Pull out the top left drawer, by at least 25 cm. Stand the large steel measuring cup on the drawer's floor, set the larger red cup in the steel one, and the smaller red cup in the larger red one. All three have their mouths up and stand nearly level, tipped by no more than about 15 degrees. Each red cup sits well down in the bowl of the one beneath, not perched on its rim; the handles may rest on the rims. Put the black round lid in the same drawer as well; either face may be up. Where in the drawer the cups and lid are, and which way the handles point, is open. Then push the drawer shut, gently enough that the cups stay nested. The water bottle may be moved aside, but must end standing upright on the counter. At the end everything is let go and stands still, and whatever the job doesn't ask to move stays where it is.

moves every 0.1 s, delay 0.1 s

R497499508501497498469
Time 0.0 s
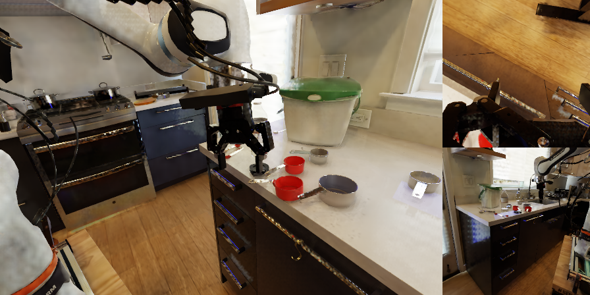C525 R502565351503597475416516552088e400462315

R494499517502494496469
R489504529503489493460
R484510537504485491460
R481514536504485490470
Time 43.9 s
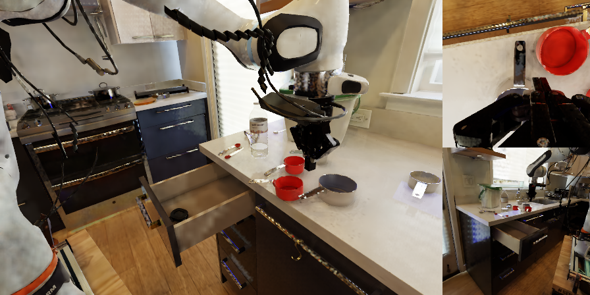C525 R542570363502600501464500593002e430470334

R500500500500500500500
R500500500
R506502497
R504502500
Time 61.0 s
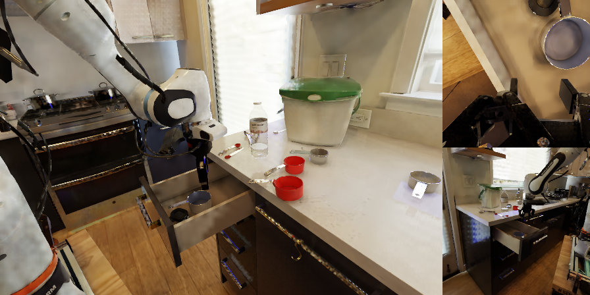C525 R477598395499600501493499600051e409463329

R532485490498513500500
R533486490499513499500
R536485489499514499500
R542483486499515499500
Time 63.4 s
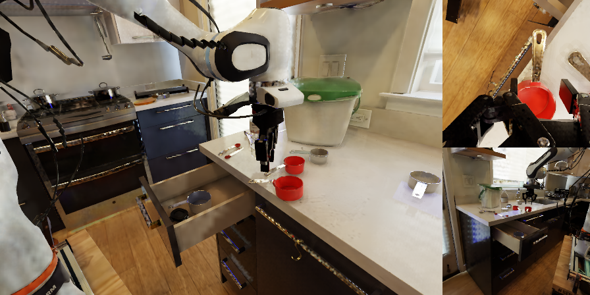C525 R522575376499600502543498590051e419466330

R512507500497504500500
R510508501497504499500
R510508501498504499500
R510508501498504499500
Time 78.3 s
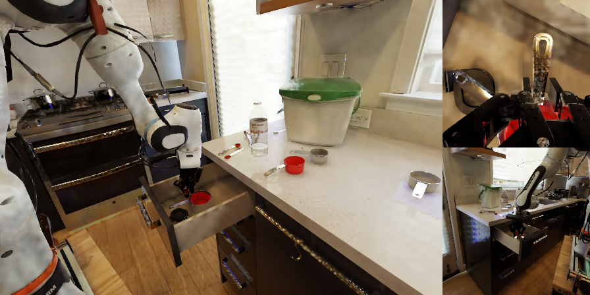C525 R456625420486599509556501583030e420474353

R499501505502499502516
R500502504502499502506
R500502502
hold
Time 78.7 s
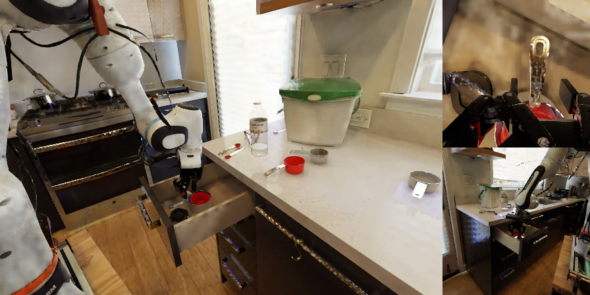C525 R456625421484598510555500583050e420474353

hold
hold
hold
hold
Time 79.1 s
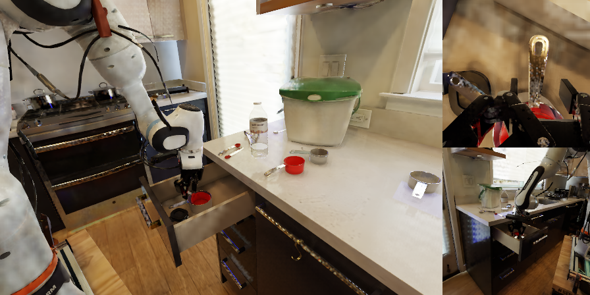C525 R456626421484598511555500583050e421474353

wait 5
R500488500
R500477500
R506456495500495498500
R512439489499490497500
R525431479499485496500
R535430472499483495500
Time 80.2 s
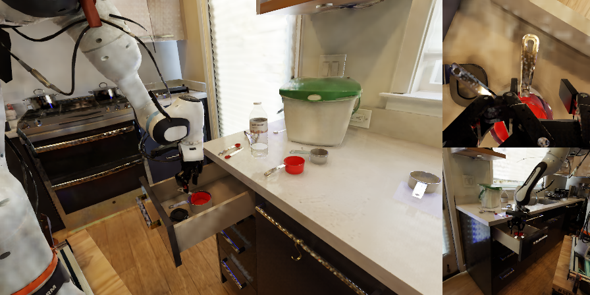C525 R458617422485598511550498586050e418471349

R545437466499481495500
R551445463498480495500
R549456466498481496500
R545465470497482496500
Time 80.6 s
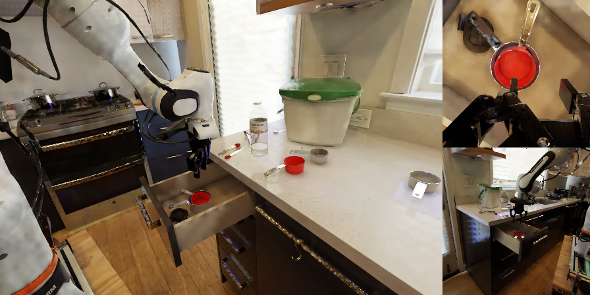C525 R472599415488599510534495594050e413466338

R541472474497484496500
R527482482497488497500
R528483483497489498500
R531482482497488498500
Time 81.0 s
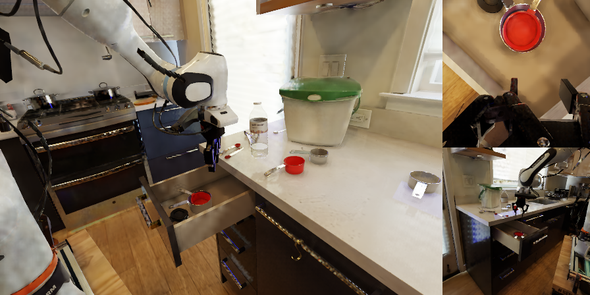C525 R483591409491599508520494598050e413465334

R539480480497487497500
R532484482497490498500
R535486483497489498500
R537488484496488498500
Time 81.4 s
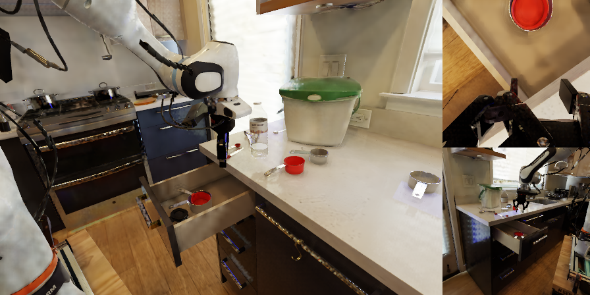C525 R492585405493599508509493599050e414465333

R544487483496487497500
R536492486496490498500
R538493486495490498500
R541494487495488498500
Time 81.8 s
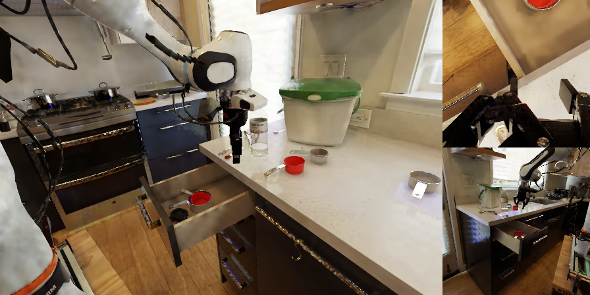C525 R502581402495600507498493600050e417466334

R547493487495487498500
R538495489496490499500
R541497489495490499500
R542498491495489498500
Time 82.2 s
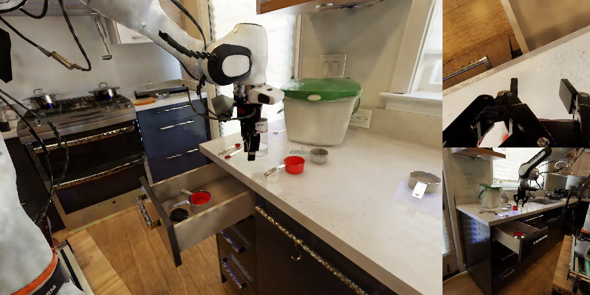C525 R513578399497600506487494599050e421468336

R544498491495488498500
R540499492495489498500
R536501492495491499500
R531502494495492499500
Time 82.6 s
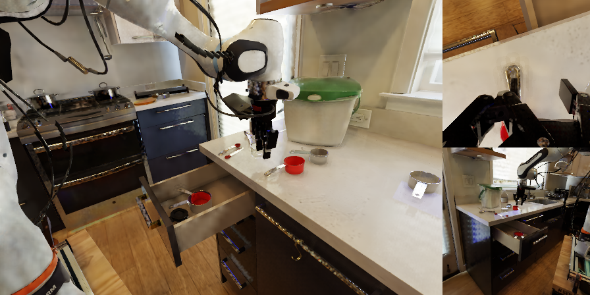C525 R523577398498600505477495597050e426470339

R527502494495493499500
R524502494495494499500
R520501494496495500500
R518501494496496500500
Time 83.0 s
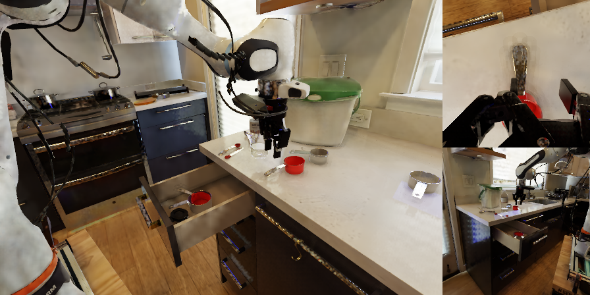C525 R530577398499600504470496595050e430473341

R516501494496497500500
R515501494496497500500
R514502494496497500500
R512502494496497500500
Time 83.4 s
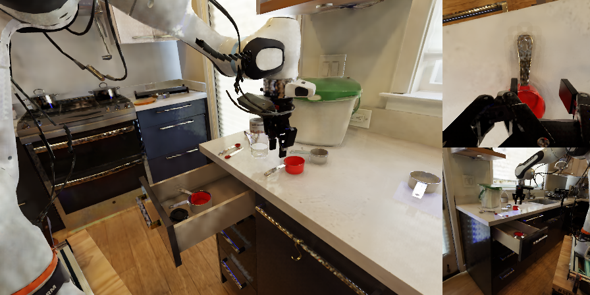C525 R534577398499600503468497595050e433474342

R509502494496498500500
R506502494496499500500
R504501494496499500500
R504501493496499500500
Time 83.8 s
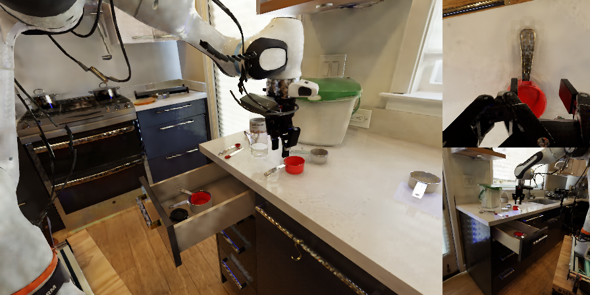C525 R535577398499600503466497594050e434475343

R503501493496499500500
R503501495
R503501497
R502501499
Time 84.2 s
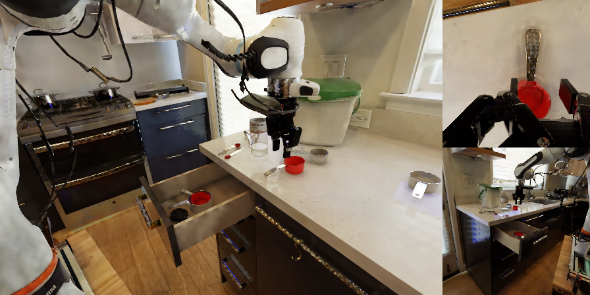C525 R536577397499600500465499594050e434476343

hold
hold
hold
R498499501
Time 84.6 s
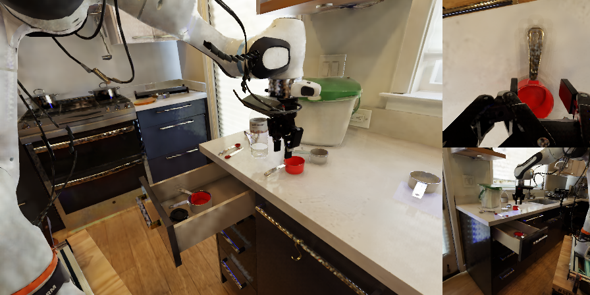C525 R537578397499600499465500594050e435476343

R498499500
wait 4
R494507498
R488515497
R488522497
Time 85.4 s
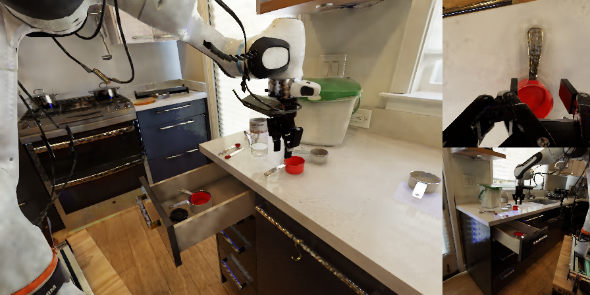C525 R536578397499600499465501594050e435476344

R490526497
R495524499
R498522499502501498500
R500517501502501498500
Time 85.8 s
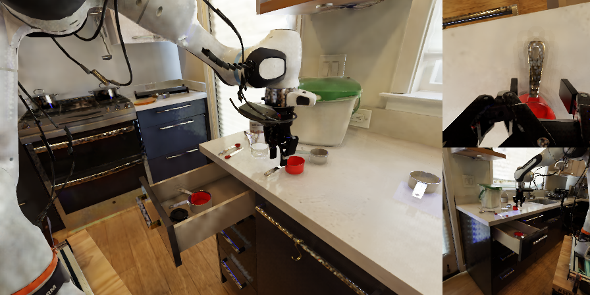C525 R533584395498600498465501594050e435476344

R500515501502501498500
R501513502502501498500
R501513502502501498500
R501514503502501498500
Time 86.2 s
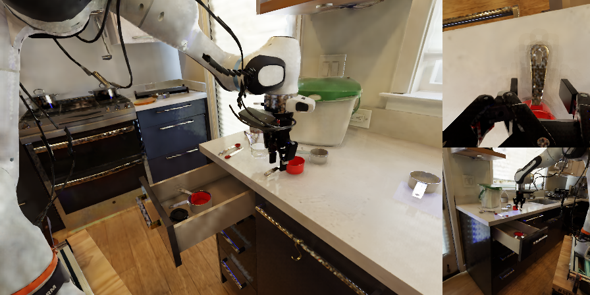C525 R533587395498600498465501594050e435477344

R501515503502501498500
R500512503503501498500
R500509503503501498500
R500506503503501498500
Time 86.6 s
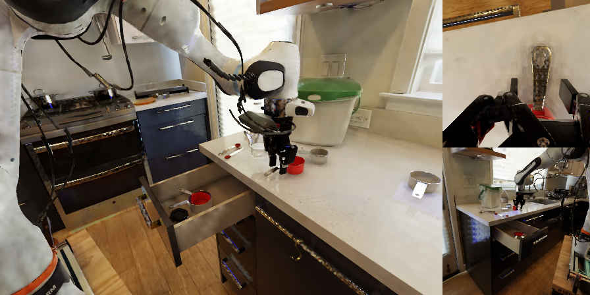C525 R533590395498600498465502594050e436477345

R500505503503501498500
R500504504503501498500
R499504503
R498502502
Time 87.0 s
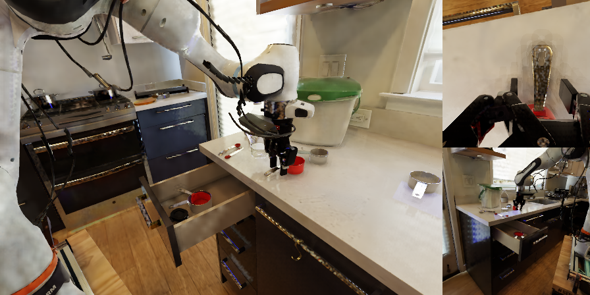C525 R534591395500600499466501594050e436477345

R498500502
R498498502
R498497501
R499497500
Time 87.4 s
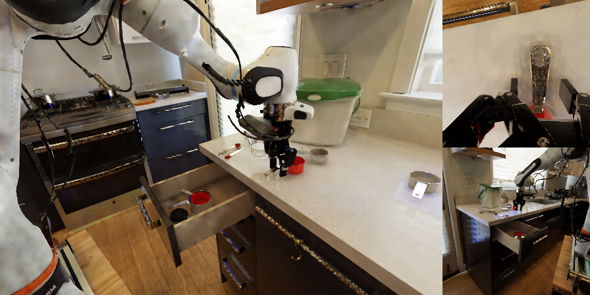C525 R533592396500600500466500594050e436477345

R499498499
R499498499
hold
hold
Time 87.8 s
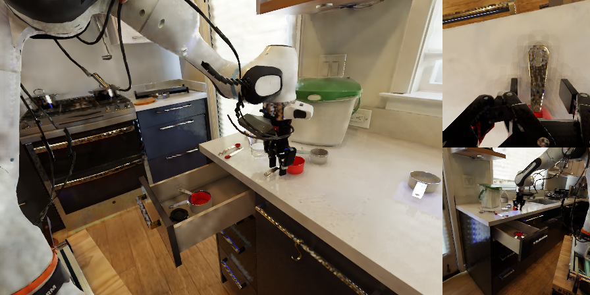C525 R533591396500600500466500594050e436477345

hold
hold
hold
R501500499499500501460
R501500499499500501460
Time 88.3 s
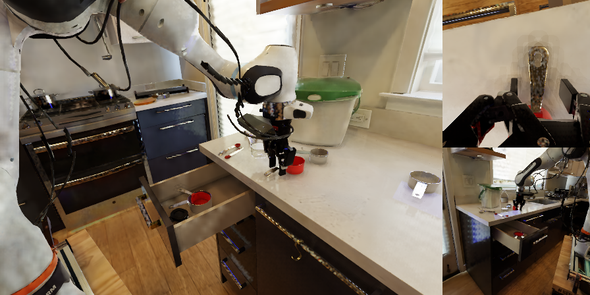C525 R533591396500600500466500594049e435477345

R500500499499500501460
R500500500499500501464
R500500500499500501474
R501500500499500500484
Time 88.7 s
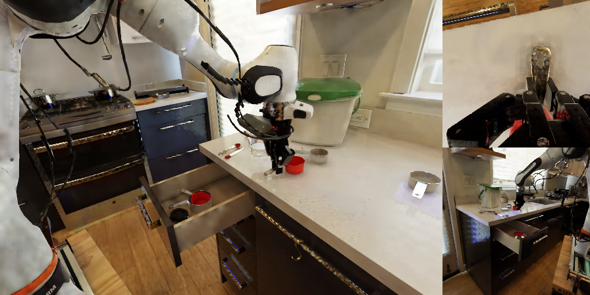C525 R533591396500600500466500594016e435477345

R501500500499500500485
R501500500499500500485
R501500500499500500485
hold
R502501500
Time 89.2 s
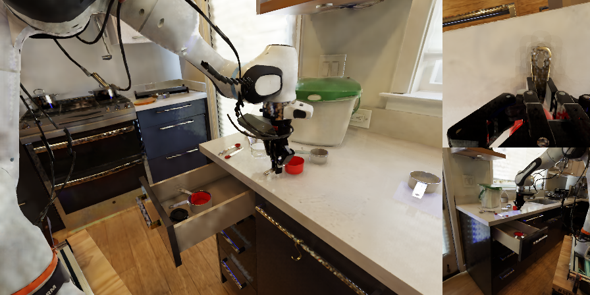C525 R533591396499600500466500594016e435477345

R502501500
R502501500
R502489500
R502478501
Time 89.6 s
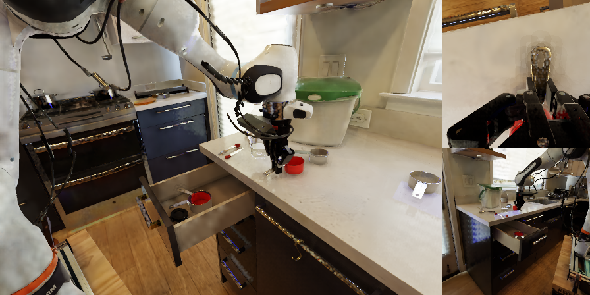C525 R533591395500600500466500594016e435477344

R493470501500494500490
R483464501501488500490
R472472502501480500490
R463481501501475500490
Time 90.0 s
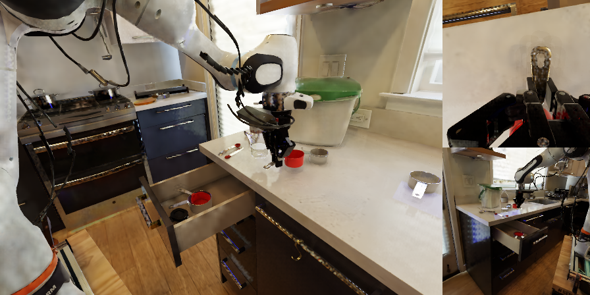C525 R532584396500600499462501592016e434475343

R457491499501473500490
R454497498501472500490
R453499497501471500490
R455498498502471499490
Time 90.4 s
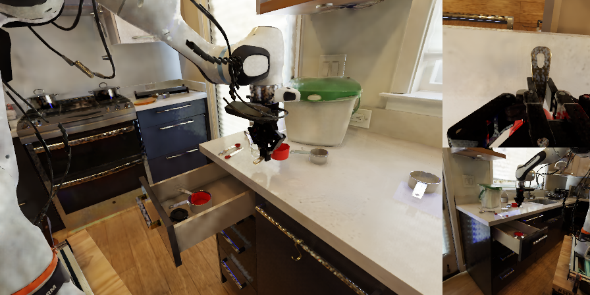C525 R523581398498600498441500580016e428472340

R456497498502471498490
R457497499503471498490
R457497499503470498490
R458498499503470498490
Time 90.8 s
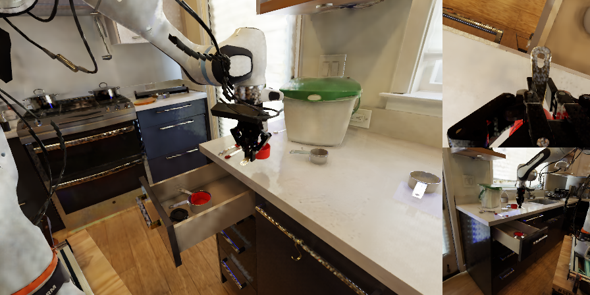C525 R511581399497600497421500562016e422468337

R458498499503471498490
R459499499503471498490
R459499500503471497490
R459500500504471497490
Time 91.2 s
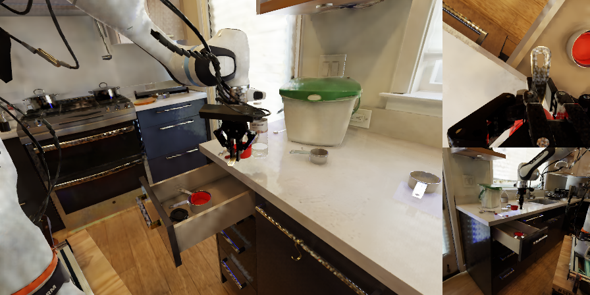C525 R500580400497600497408498538016e416466334

R459501500504471497490
R459501499504471498490
R460503499504471498490
R462504499504471498490
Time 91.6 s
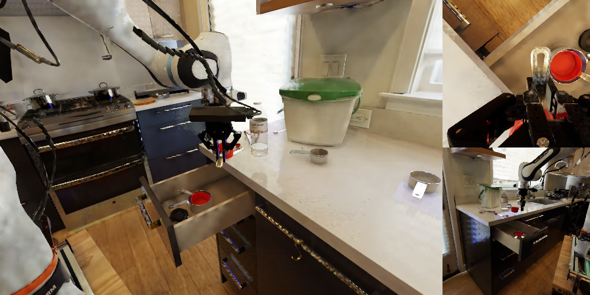C525 R489581401497600497401498512016e410464330

R472503499504479498490
R475503499504481498490
R478504500504482498490
R479504500504482498490
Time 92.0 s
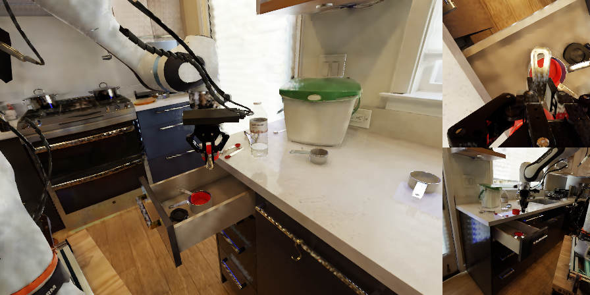C525 R481582401498600496400497491016e406463328

R482504500504485498490
R484503500504487498490
R486502500504489498490
R487502500504490498490
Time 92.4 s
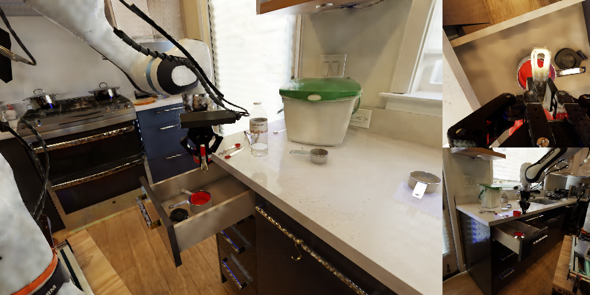C525 R476584401498600496402497478016e405463327

R488502501504490498490
R488502501504490498490
R489502501504490498490
R491501501504492498490
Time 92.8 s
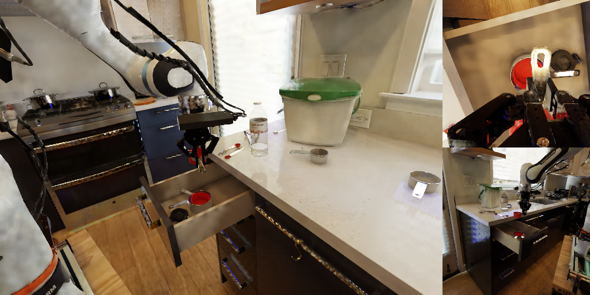C525 R473585401498600496404497471016e404462326

R494500500504495498490
R496499500504496498490
R497498500504497498490
R498498500504497498490
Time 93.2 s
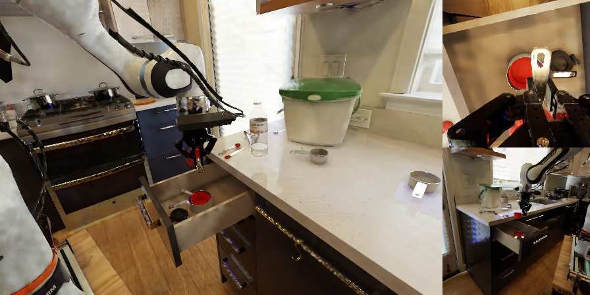C525 R472585401498600496405497468016e403462326

R498498500504497498490
R497499499504498498490
R497499499503499499490
R498499499
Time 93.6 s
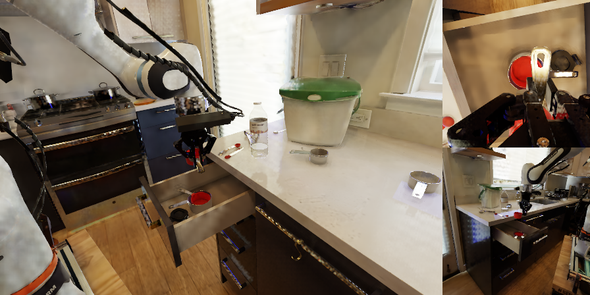C525 R472585401500600498406500466016e402462324

hold
hold
R501501502
R501501502
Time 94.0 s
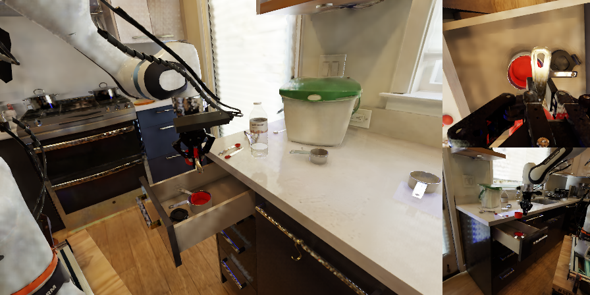C525 R471584401501600500406500466016e401462323

R500501502
R501501502
R501501502
R501501502
R501501502
R502515499498501500490
R503528497496502499490
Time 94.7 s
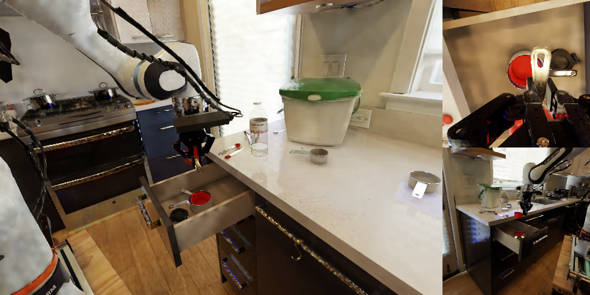C525 R471585401500600500406500466016e401462323

R504542495494504499490
R504551492492505498490
R505554491491505497490
R504542493492504497490
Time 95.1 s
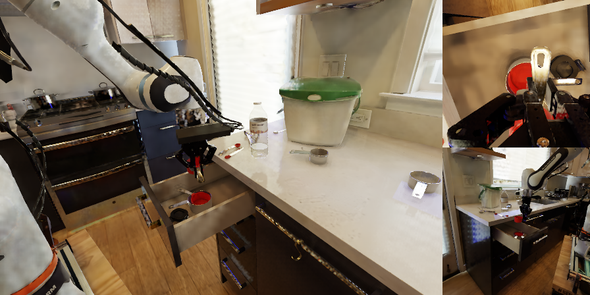C525 R472595400500600496405499468016e406463328

R504541494493504497490
R503541495494504497490
R503539497495504497490
R502538498496503497490
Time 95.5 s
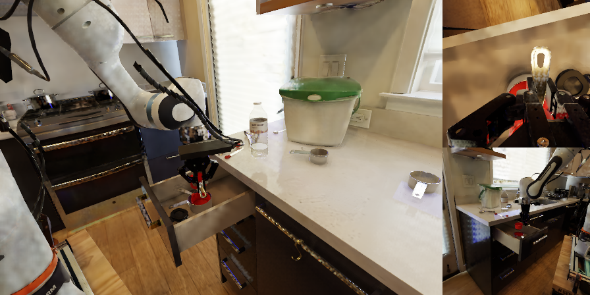C525 R472607397501599490404498471016e413465336

R502534499498502498490
R502529500498502498490
R502522500
R503517500
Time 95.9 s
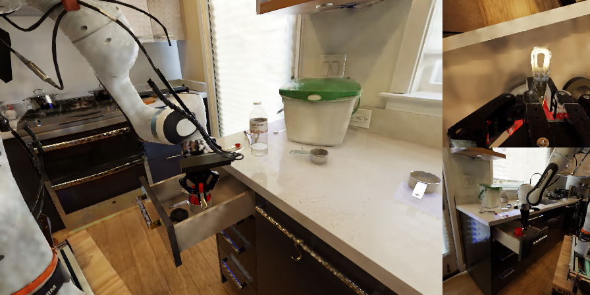C525 R472617397502599488404498472016e418468342

R504514501
R504512501
R505511501
R505508501
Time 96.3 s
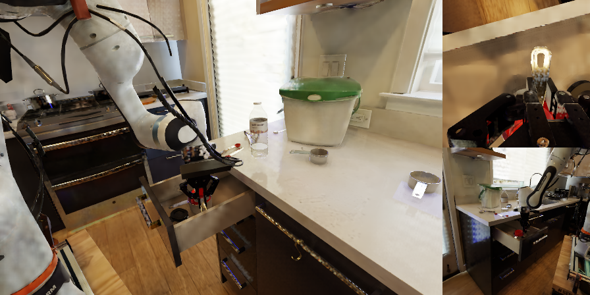C525 R471622397502599488404498472016e420470344

R505508501
R505509501
R505508501
R504507500
